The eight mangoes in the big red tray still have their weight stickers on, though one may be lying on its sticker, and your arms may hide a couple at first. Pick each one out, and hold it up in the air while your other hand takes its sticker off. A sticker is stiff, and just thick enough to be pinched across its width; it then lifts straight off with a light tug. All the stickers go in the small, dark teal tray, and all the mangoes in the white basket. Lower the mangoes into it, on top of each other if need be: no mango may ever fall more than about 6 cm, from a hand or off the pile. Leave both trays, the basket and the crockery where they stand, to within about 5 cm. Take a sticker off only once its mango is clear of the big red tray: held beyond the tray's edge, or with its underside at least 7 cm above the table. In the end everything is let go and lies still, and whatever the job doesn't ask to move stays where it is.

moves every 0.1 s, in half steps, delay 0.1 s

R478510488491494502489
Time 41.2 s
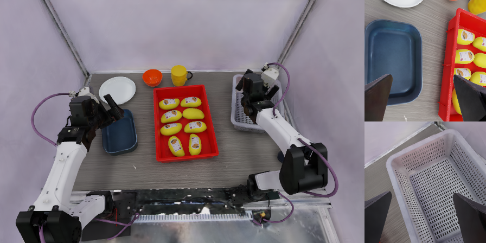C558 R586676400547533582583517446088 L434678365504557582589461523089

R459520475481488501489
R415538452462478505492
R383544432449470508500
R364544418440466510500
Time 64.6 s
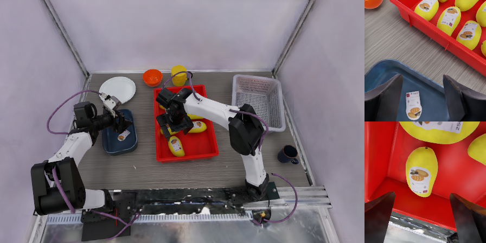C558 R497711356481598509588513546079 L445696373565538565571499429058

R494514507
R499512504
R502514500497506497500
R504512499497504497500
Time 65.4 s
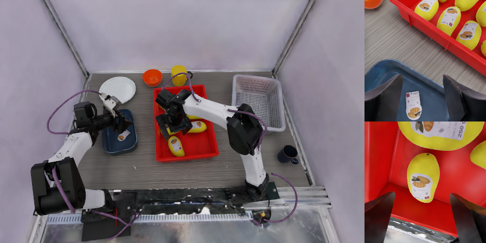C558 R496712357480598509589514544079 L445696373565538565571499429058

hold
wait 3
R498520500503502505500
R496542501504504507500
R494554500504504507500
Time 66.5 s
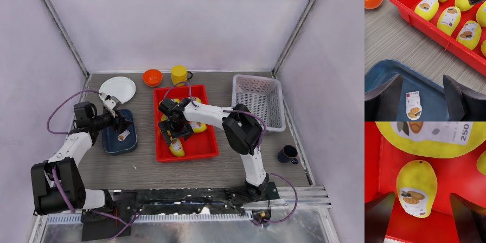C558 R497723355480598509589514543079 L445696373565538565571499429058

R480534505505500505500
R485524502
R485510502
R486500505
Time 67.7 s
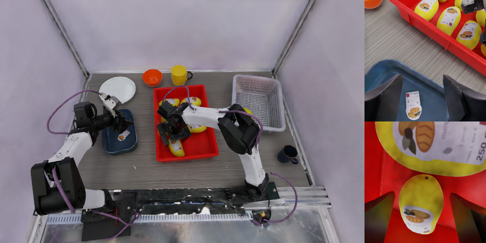C558 R495728356478597511589515543079 L445696373565538565571499429058

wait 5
R500500502500500500460
R500498502500500500460
R500498502500500500460
R500500502500500500460
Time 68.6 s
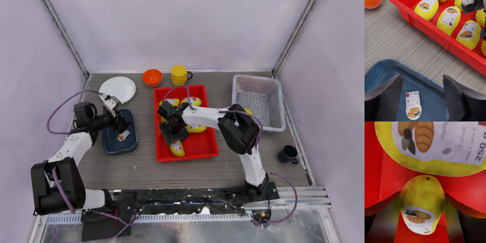C558 R495728356478597512589515543056 L445696373565538565571499429058

R500498502500500500460
R500498502500500500460
R503474503
R507450506
R507420514498514501490 L517494490500496498500
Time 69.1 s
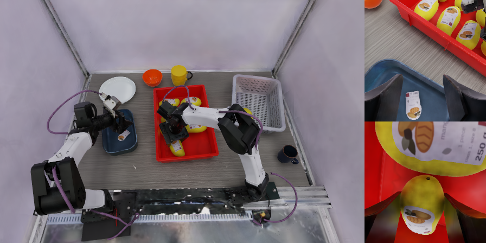C558 R495728356478597511589515543055 L445696373565538565571499429058

R507396520494528500490 L536488480503492497500
R509396531490550500490 L569472462505484495500
R511406538486570499490 L590444454516474494500
R514428536481580495490 L600424455522466493500
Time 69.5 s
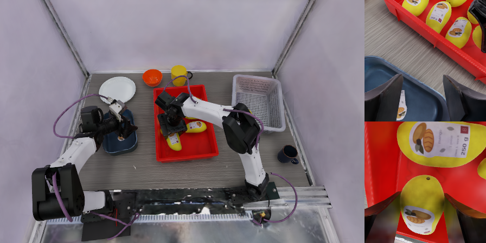C558 R491712362476596515594519528055 L456698365565541564571496430058

R517452531475586492490 L597420460523458489500
R516466529471590491490 L590428469517452488500
R518466527471592491490 L582436475516446485500
R517464523475584492490 L564450501514448487500
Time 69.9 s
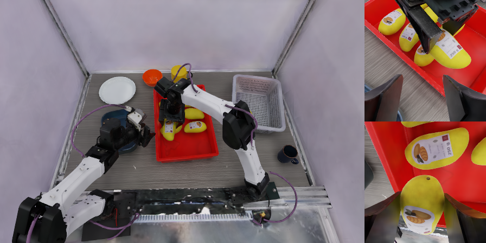C558 R489705370482597515597520487055 L477690354562534571575500434058

R518464519477574492490 L545460526514448487500
R521476507482556491490 L514466551514456487500
R523486500484542492490 L503462561514464487500
R525496492486526490490 L499442553518476484500
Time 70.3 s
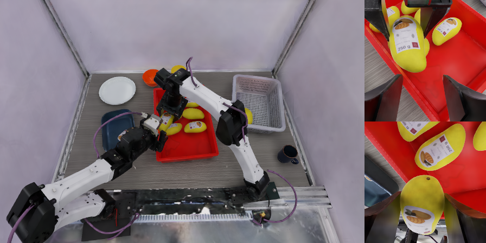C558 R488700374485598514590519460055 L484694353551537577583501445058

R523498491489516493490 L501428544521484483500
R520498495493510494490 L502428533519488482500
R517498496495506495490 L503434530518490484500
R517498496495506495490 L501438527516492485500
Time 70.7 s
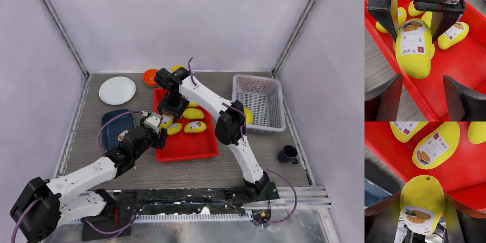C558 R489700374488599511587516453055 L484693355547536581586501449058

R517498496495504495490 L502438525516492485500
R515498498 L503446521514494487500
R511498499 L500462515511496490500
R504498499 L499480506505498495500
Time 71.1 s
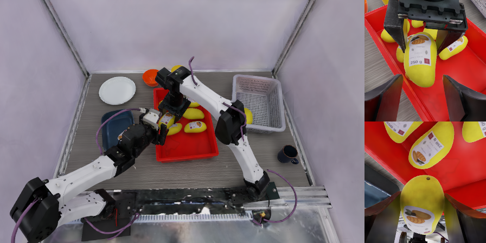C558 R491700373490599510586513451055 L485686359547528584587499452058

L498494501
hold
hold
hold
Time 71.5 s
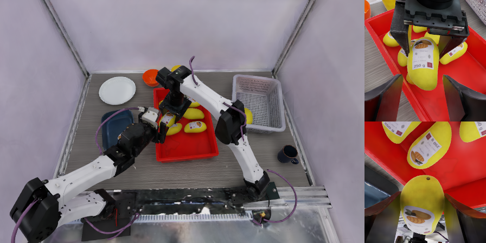C558 R492700373491599509586513451055 L484685359546527584588499452058

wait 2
L500504498
L500504498
L509510515498500500500
L515514531497500497500
L523518541
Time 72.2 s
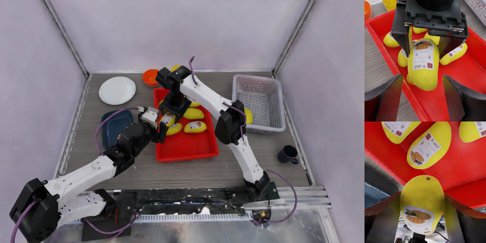C558 R492700373491599509586513451055 L484685360546526585588499453058

L528520544495500497500
L529512534
L526504527501504494500
L518502517501504494500
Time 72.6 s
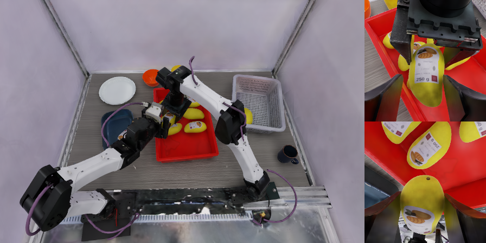C558 R492700373491599509586513451055 L487688366544529585589498455058

L514502510
L513502505
L512502503
L512504501
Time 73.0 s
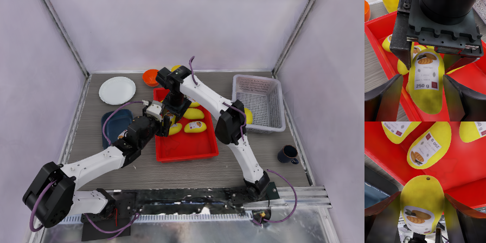C558 R492700373491599509586513451055 L487688367544527585589497455058

L510508500
L508508500
L506504500
L504500499
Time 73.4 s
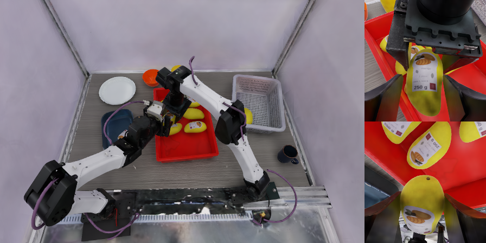C558 R492700373491599509586513451055 L488689368546528584588496453058

hold
hold
hold
hold
L500502500500500502460
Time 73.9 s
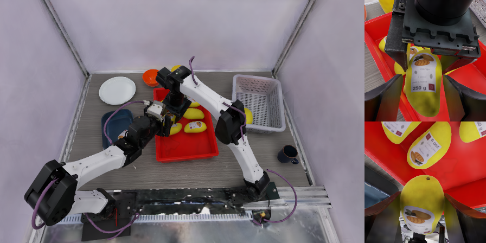C558 R492700373491599509586513451055 L489688368546527584588496453058

L500502500500500502460
L500500500500500502460
L497508497499500504465
L497510497499500504465
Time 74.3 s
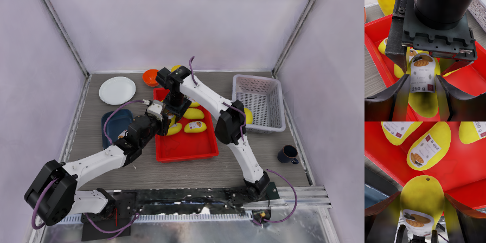C558 R492700374491599510586512451055 L489687368547526585588495453036

L497510497497500503465
L497510497
L497508497
L497508497
L497508497
L497508497
L499508498
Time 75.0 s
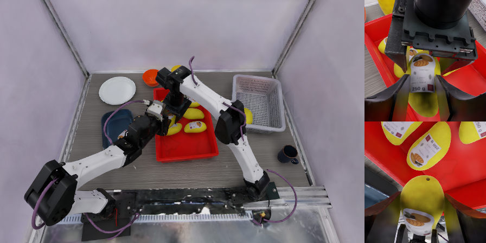C558 R492700373491599510586513451055 L489688368546527584588495453036

L498502500
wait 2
L502492500
L504482501
L502470499
L503458495
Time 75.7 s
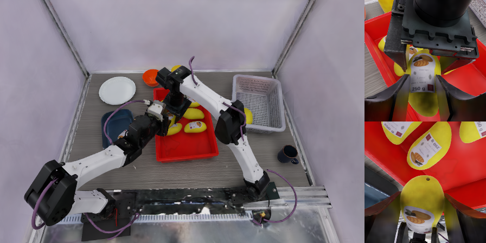C558 R492700373491599509586513451055 L489688368546529584588496453036

L494448476
L484438459505500497490
R528498513505498497490 L451436457503496497490
R552498523507498496490 L422444464498494500490
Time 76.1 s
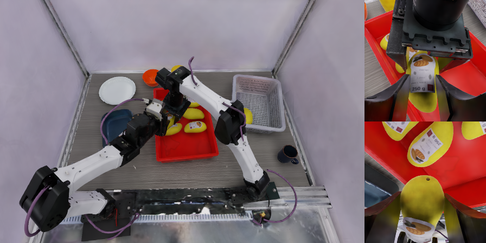C558 R491700372490599508586513451055 L487681363547529584588496452036

R601496542513494491490 L385478498488488505490
R643486556517490490490 L361504527479488511490
R664472568523486489490 L359518543474490514490
R669468573527484490490 L369518547472496512490
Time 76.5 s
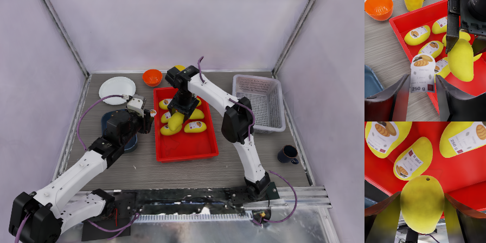C558 R508702379494599509587510452055 L464679367534536587594496465036

R664474570528480488490 L381522547473502510490
R661484565524476485490 L383532547473504510490
R661490563522476485490 L394548544475504508490
R663490564523476483490 L403560540477504509490
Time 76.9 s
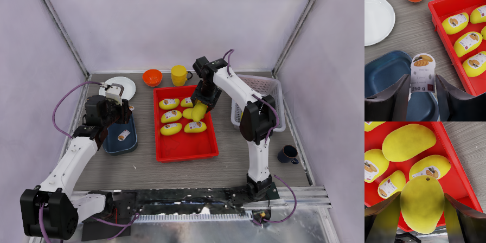C558 R530698388496598518590511457055 L444683375526548584596497473036

R664490562523476483490 L430570532482504508490
R664486562523474483490 L446572528488504507490
R662486561523474483490 L468572521495504505490
R662486561523474483490 L479574519499504504490
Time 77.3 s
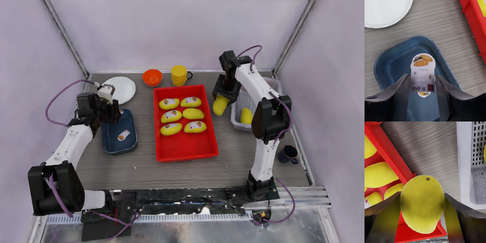C558 R555698398500596526593510464055 L430696379521561576597497476036

R659492565523474483490 L490586516501502502490
R654494568523474483490 L497596514
R637510580520474484490 L499596512503500503490
R622528597520474486490 L498590516507500504490
